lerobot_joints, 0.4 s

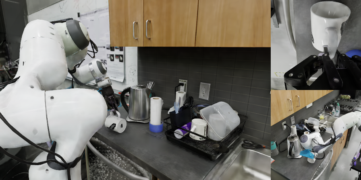R joints 72 48 -31 -81 -1 107 127, 484 428 122, 8 -49 -87, 98 17 0, 17. Camera -99 -395 520, 65 72 -25, 74 -67 -1
{"j1.pos": 72.3, "j2.pos": 47.9, "j3.pos": -30.8, "j4.pos": -81.4, "j5.pos": -1.3, "j6.pos": 107.3, "j7.pos": 127.3, "grip.pos": 19}

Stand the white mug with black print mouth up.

{"j1.pos": 66.3, "j2.pos": 30.8, "j3.pos": -27.9, "j4.pos": -104.0, "j5.pos": 9.8, "j6.pos": 128.5, "j7.pos": 116.5, "grip.pos": 0}
